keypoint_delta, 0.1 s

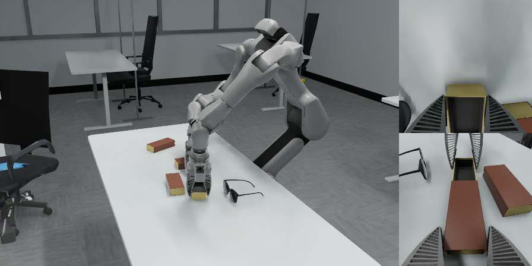R -16 836 1755, 3 71 -71, -100 0 -5, 82. L -4 833 1528, -1 96 29, -100 0 -5, 70. Camera 861, 0 34 94, 100 0 0

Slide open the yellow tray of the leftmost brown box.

R500500500473500499527500502 L502500467516501502485501501
